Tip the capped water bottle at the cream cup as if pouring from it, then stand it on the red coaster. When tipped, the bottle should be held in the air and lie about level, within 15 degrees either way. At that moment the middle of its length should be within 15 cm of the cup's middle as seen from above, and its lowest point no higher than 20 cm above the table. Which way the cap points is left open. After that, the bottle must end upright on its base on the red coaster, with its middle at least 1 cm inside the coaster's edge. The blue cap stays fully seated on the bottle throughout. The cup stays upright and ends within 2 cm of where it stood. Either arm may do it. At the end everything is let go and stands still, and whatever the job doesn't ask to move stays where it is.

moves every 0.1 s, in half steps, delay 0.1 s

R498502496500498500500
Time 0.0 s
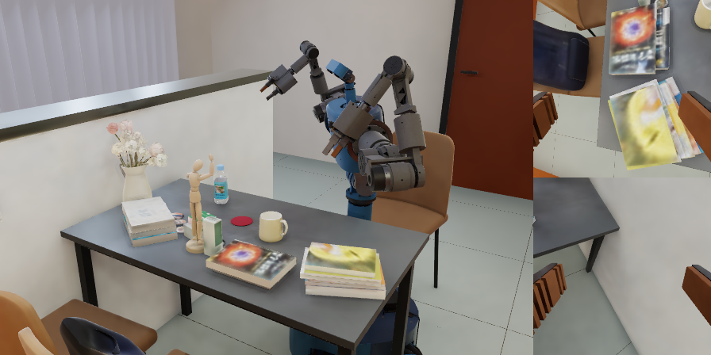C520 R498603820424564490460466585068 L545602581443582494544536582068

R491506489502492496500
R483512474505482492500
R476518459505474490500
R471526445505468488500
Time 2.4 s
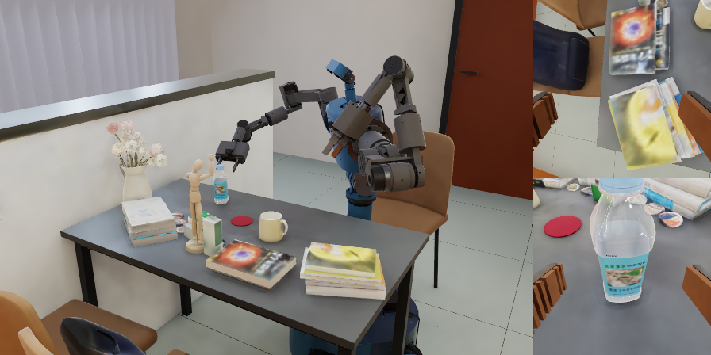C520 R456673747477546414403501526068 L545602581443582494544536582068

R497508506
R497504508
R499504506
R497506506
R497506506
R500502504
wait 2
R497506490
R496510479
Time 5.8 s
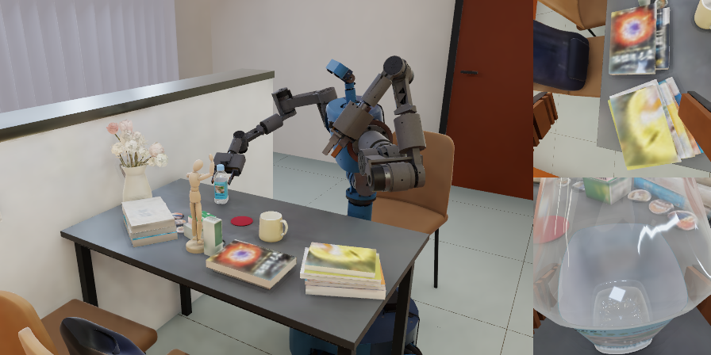C520 R452681732477546415404501527068 L545602581443582494544536582068

R498502496
R500502496
R500502496
R498502496
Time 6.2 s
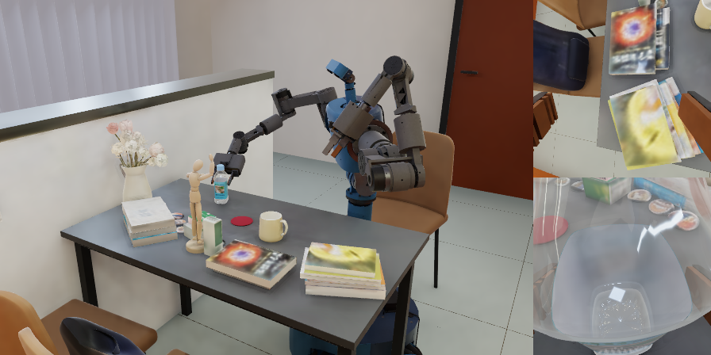C520 R451682731477546415404501527068 L545602581443582494544536582068

R498502496
R498502496
hold
hold
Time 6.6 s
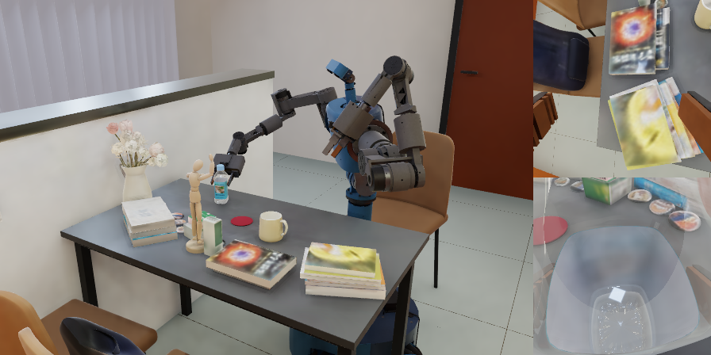C520 R451682730477546415404501527068 L545602581443582494544536582068

hold
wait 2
R500500500500500500460
R500500500500500500460
R500500500500500500460
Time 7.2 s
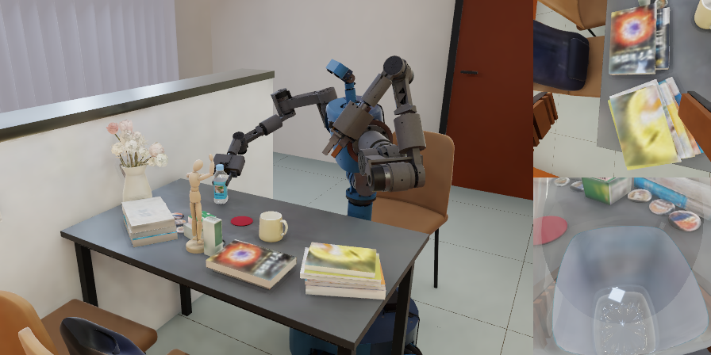C520 R451682730477547415404501527054 L545602581443582494544536582068

R500500500500500500460
R500500500500500500460
R500488500
R500476500
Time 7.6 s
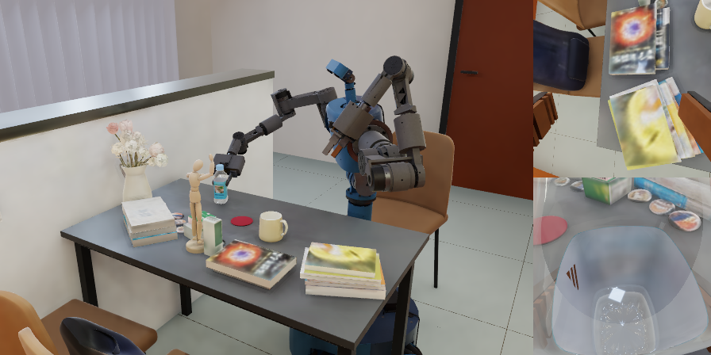C520 R451682730477547415404500527054 L545602581443582494544536582068

R500472500
R500484502
R500484502
R500476500
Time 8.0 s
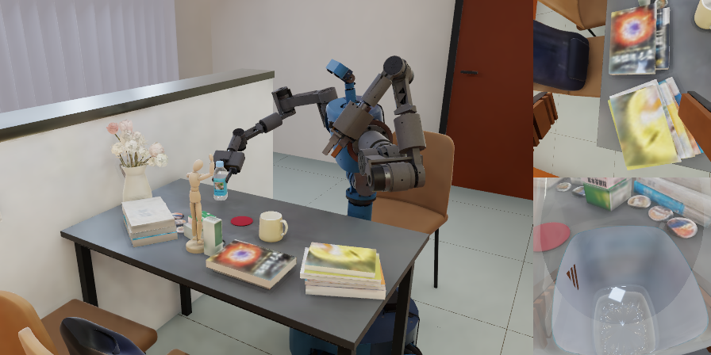C520 R451678730477547415404500526054 L545602581443582494544536582068

R500472500
R498482500
R498484500
R500476500
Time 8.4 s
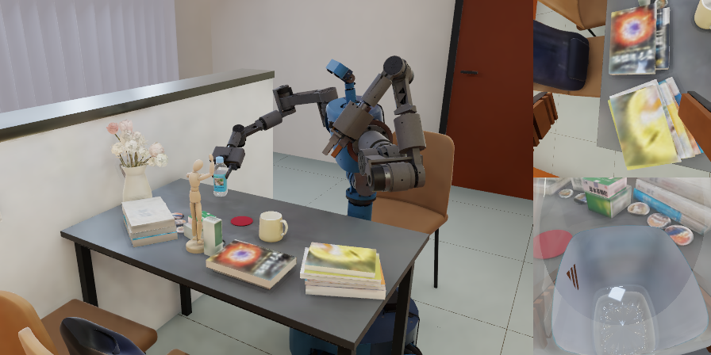C520 R451673730477547415404500526054 L545602581443582494544536582068

R500472502
R500482502
R500494500
hold
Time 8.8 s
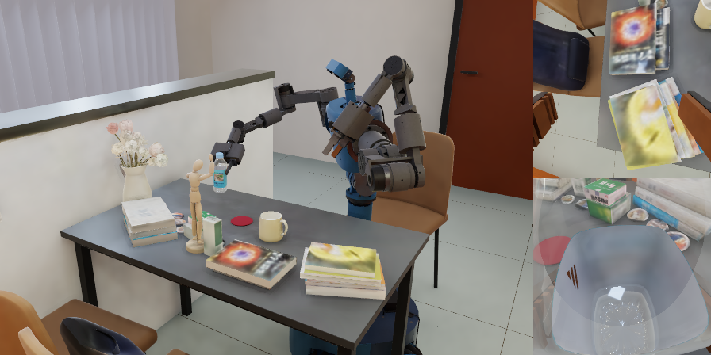C520 R451669730477547415404500526054 L545602581443582494544536582068

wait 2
R500502496
R506504484504496504490
R515508469509490509490
R521510454513484513490
R526512442516480518490
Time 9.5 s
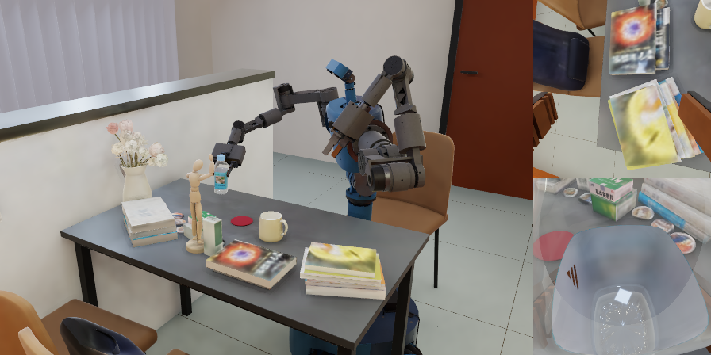C520 R453670726479550416403495522054 L545602581443582494544536582068

R531514433520478520490
R534516427523474527490
R536516423525472531490
R534514421525472533490
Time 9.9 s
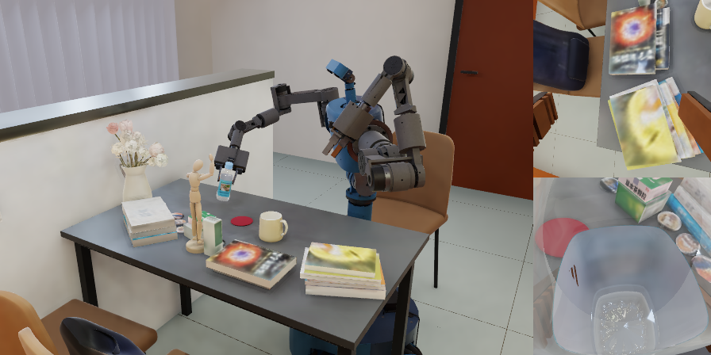C520 R460674711484559421403476502054 L545602581443582494544536582068

R534510419526470539490
R530504419526470541490
R528498418526470545490
R526494418525470547490
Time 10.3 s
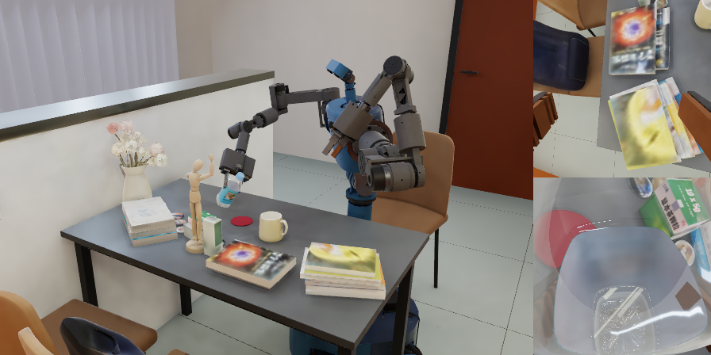C520 R467676695481569430417451474054 L545602581443582494544536582068

R524486418523472547490
R526478418519474548490
R524472418517474548490
R522466422515476548490
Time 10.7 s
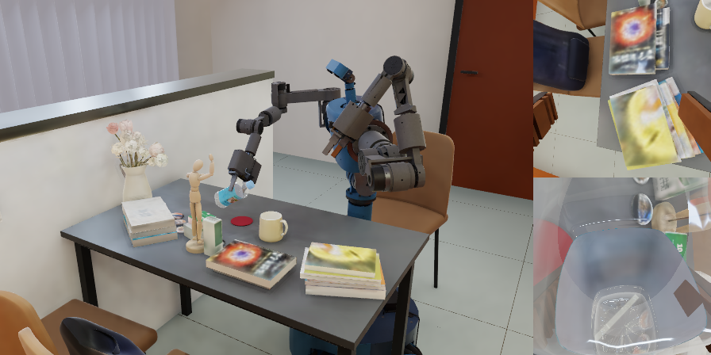C520 R472672678469571437445432451054 L545602581443582494544536582068

R526462426511478545490
R527460430510480541490
R524462440508484537490
R523466448505486531490
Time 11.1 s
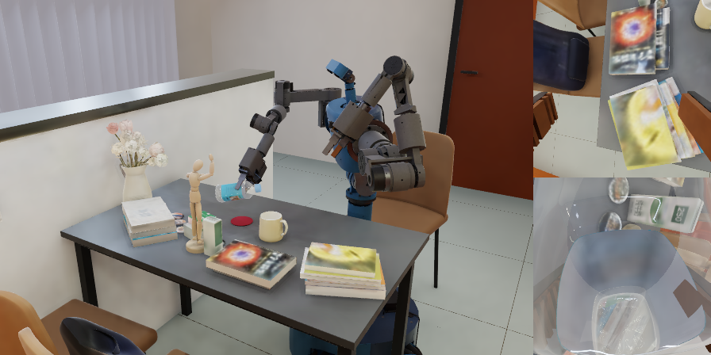C520 R476664662456564437478424438054 L545602581443582494544536582068

R520470458504488524490
R517478470502492518490
R512486481501496510490
R505494492
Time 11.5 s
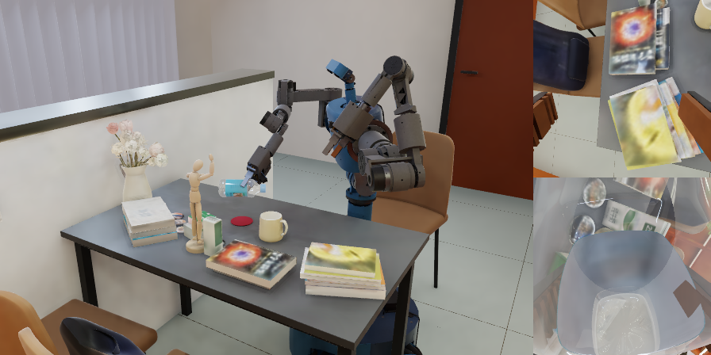C520 R480659654450558435495424436054 L545602581443582494544536582068

hold
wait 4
R500506502498500496490
R503518508494504483490
R510530517485510466490
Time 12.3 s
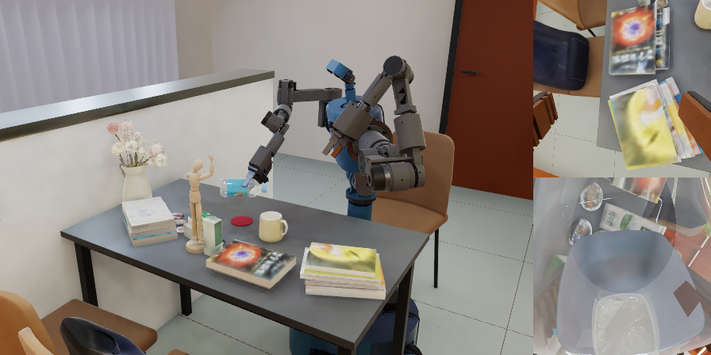C520 R481659654452558434494423437054 L545602581443582494544536582068

R512540523479514452490
R513544529474518441490
R512542535469524432490
R508536541467530426490
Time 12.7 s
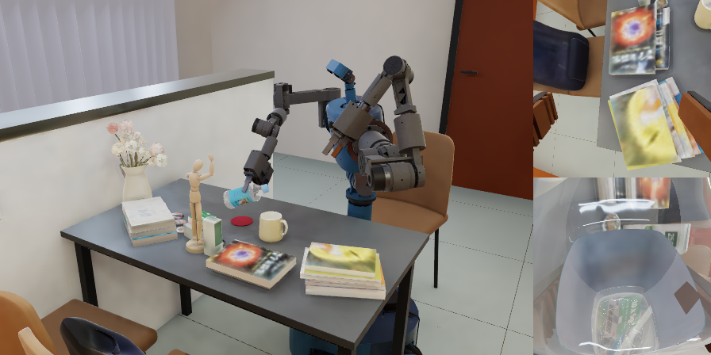C520 R484667659467562429456423453054 L545602581443582494544536582068

R502528544466534424490
R491522549466538424490
R485518551467540428490
R475516552468540434490
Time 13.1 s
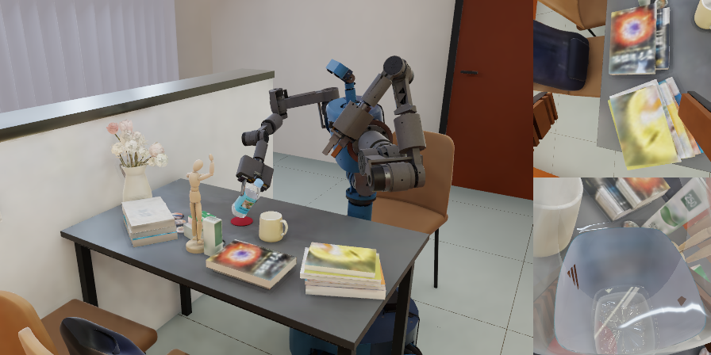C520 R484673668482557420412455488054 L545602581443582494544536582068

R471514549474536443490
R471512545479530452490
R476510538483522466490
R486506523490514481490
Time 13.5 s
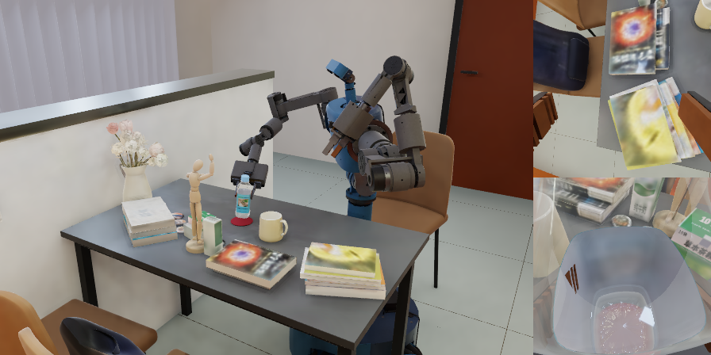C520 R478675678482548414402494517054 L545602581443582494544536582068

R493504509497506492490
hold
hold
hold
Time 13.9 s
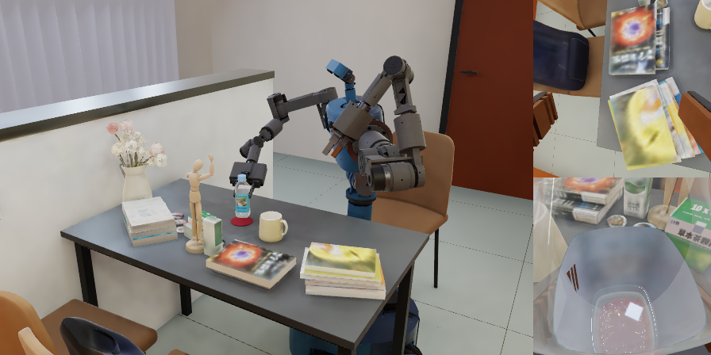C520 R477675680482546413402501521054 L545602581443582494544536582068

hold
R500504500
R500508500
R500510500
R500508500
R500506500
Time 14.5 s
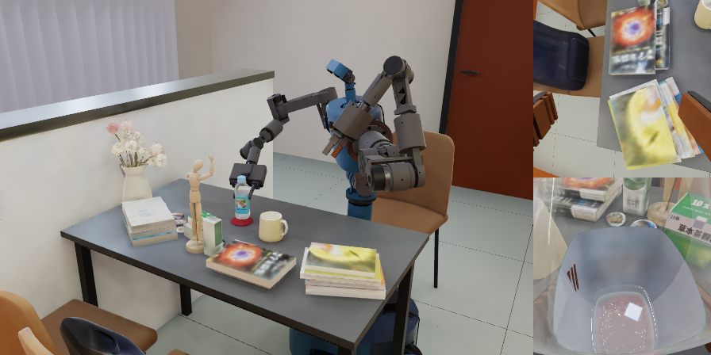C520 R477677680481547414402501522054 L545602581443582494544536582068

R500506500
R500506500
R500504500
R500504500
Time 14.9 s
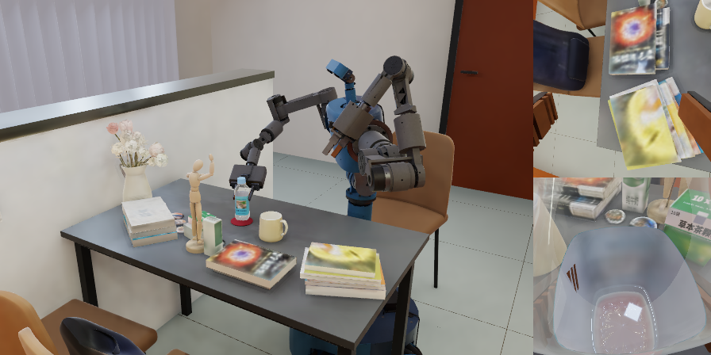C520 R477678680481547414402501522054 L545602581443582494544536582068

R500504500
R500504500
R500504498
R500506500
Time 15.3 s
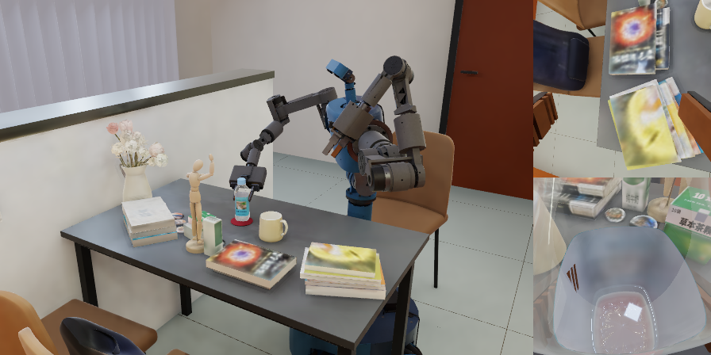C520 R477679680481547414402501522054 L545602581443582494544536582068

R500506500
R500504500
R500504500
R500504500
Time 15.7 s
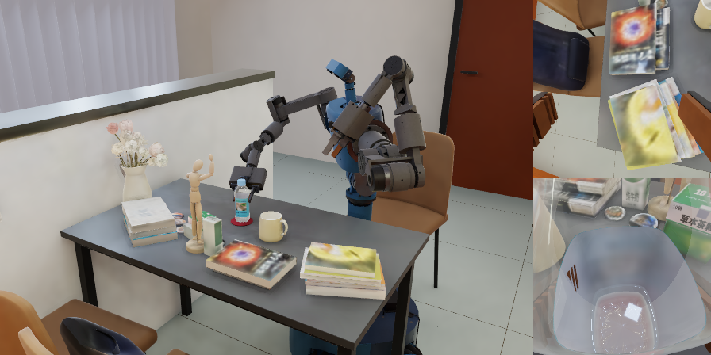C520 R477680680481547414402501522054 L545602581443582494544536582068

R500504500
hold
hold
hold
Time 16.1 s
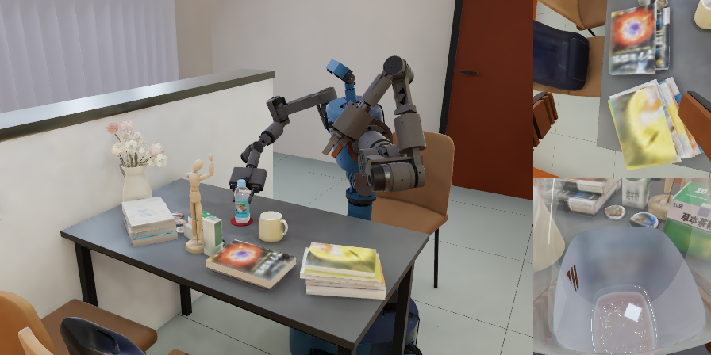C520 R477681680481547414402501522054 L545602581443582494544536582068

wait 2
R500500500500500500515
R500502500500500500515
R500502500500500500509
hold
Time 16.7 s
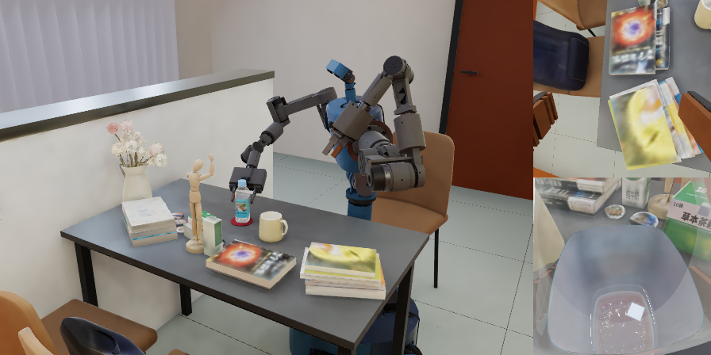C520 R477681680481547414402501522070 L545602581443582494544536582068

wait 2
R503496510
R506492523
R505492527
R505494527
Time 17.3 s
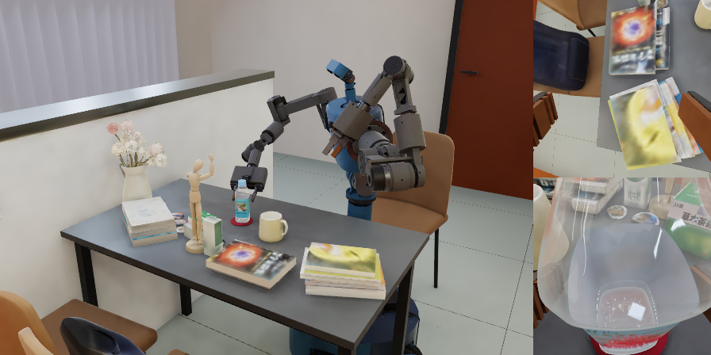C520 R478680683482546413402501521070 L545602581443582494544536582068

R504494524
R504492524
R503490526
R504488524
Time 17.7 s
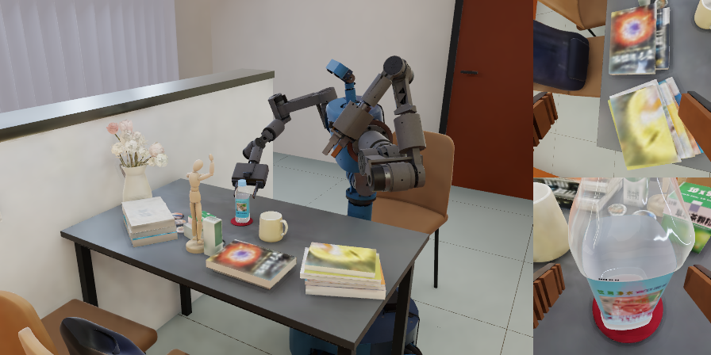C520 R479678688481546413402501522070 L545602581443582494544536582068

R504490522
R502492520
R502492518
R501494512
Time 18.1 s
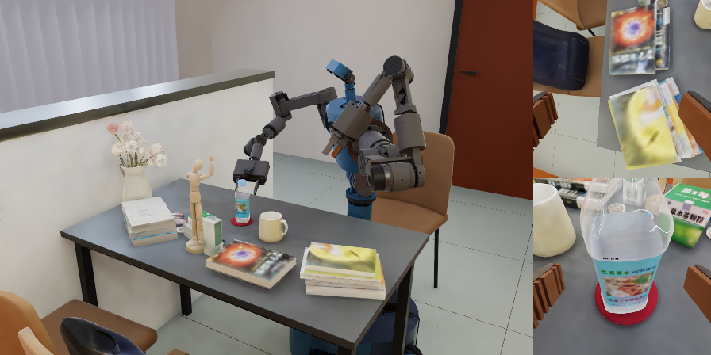C520 R480676693481546413402501522070 L545602581443582494544536582068

R501490512
R505482515
R502480518
R502480518
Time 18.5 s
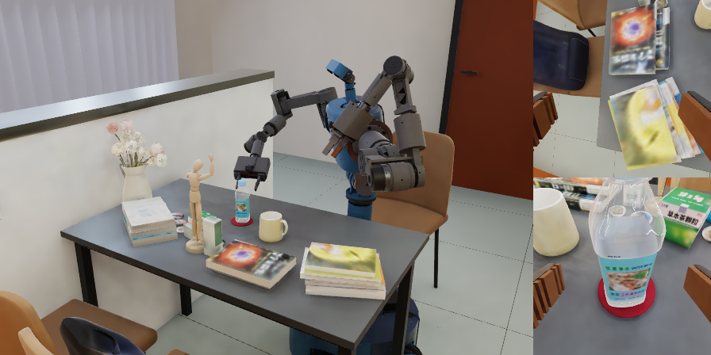C520 R481673696481546413402501522070 L545602581443582494544536582068

R502478518
R502482516
R501492508
hold
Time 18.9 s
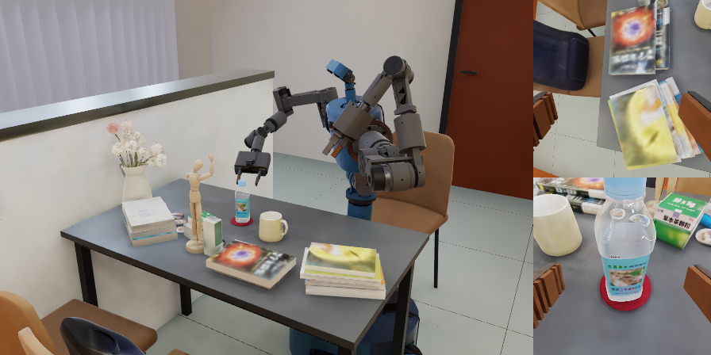C520 R481669699481546413402501522070 L545602581443582494544536582068

hold
hold
hold
hold
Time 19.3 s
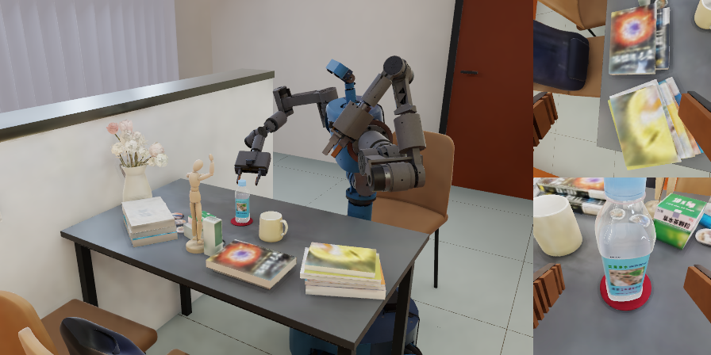C520 R481669699481546413402501522070 L545602581443582494544536582068

hold
hold
hold
hold
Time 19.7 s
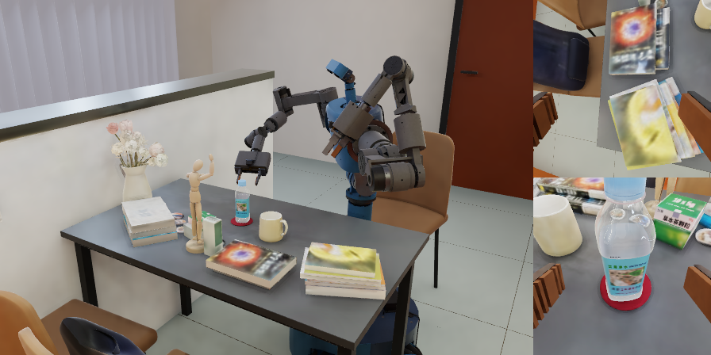C520 R481669699481546413402501522070 L545602581443582494544536582068

hold
hold
hold
hold
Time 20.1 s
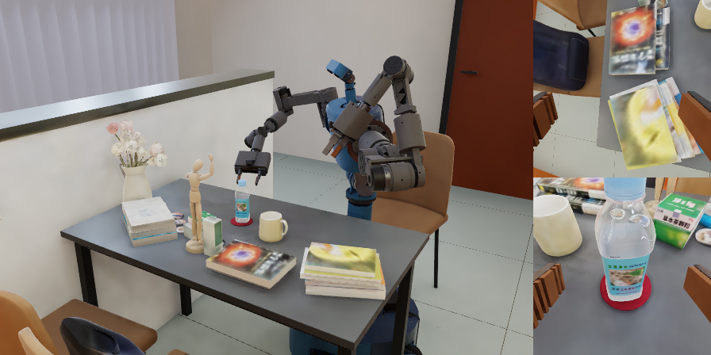C520 R481669699481546413402501522070 L545602581443582494544536582068

done
